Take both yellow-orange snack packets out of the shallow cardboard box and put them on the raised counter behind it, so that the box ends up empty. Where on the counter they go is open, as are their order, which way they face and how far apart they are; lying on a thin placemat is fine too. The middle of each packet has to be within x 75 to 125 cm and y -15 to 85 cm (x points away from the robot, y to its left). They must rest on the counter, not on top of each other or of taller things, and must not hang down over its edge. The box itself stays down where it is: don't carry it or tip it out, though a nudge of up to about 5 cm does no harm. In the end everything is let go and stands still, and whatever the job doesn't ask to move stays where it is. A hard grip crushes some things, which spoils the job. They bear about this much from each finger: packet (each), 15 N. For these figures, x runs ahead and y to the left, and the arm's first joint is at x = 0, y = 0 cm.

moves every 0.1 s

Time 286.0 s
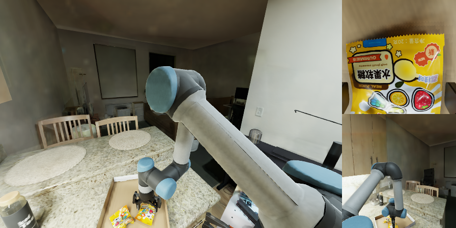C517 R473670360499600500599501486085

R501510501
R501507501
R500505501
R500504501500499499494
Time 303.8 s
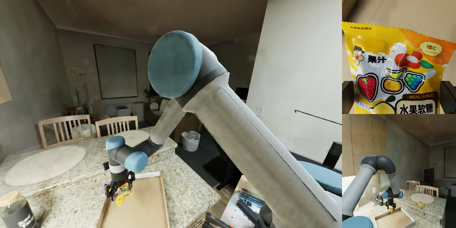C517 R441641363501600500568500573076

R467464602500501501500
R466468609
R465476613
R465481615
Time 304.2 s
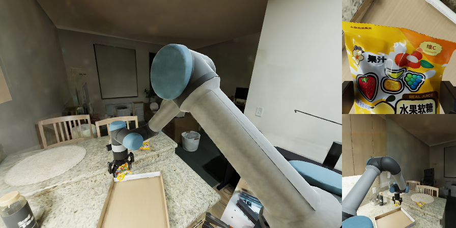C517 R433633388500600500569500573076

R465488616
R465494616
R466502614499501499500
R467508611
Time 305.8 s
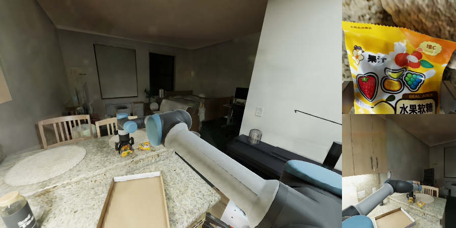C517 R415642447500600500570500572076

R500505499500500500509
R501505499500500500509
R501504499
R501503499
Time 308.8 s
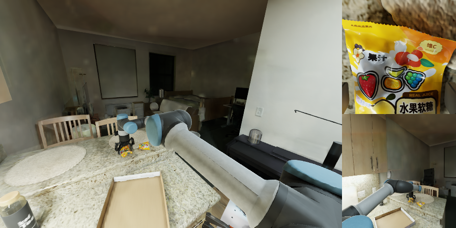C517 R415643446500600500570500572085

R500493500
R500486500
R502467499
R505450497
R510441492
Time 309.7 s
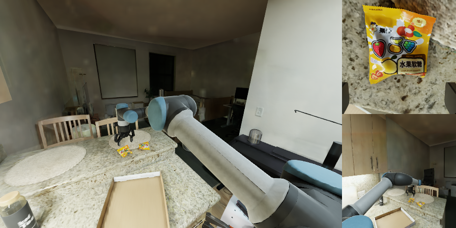C517 R418622443500600500570500572085

R510485495
R507493498
R505498500
R504501501
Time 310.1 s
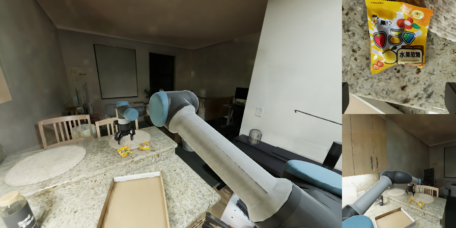C517 R419619442500600500569500572085

R503502501
R503502501
R502501501
hold
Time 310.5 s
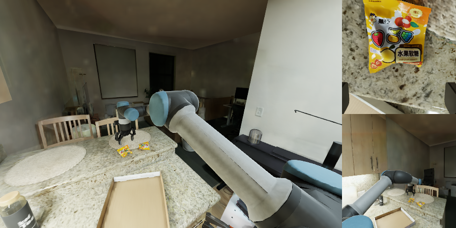C517 R420619443500600500570500572085

hold
hold
hold
hold
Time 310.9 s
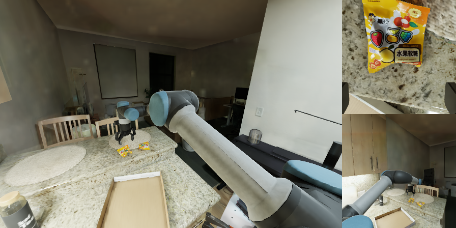C517 R420619443500600500570500572085

hold
hold
hold
hold
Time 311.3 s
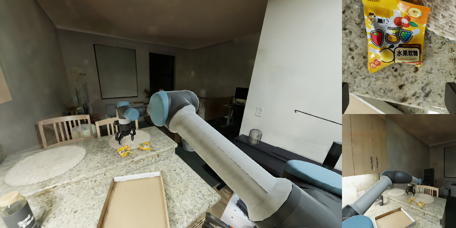C517 R420619443500600500570500572085

hold
hold
hold
hold
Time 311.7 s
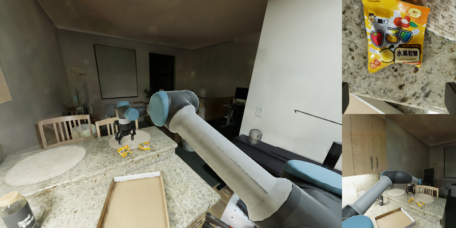C517 R420619443500600500570500572085

done
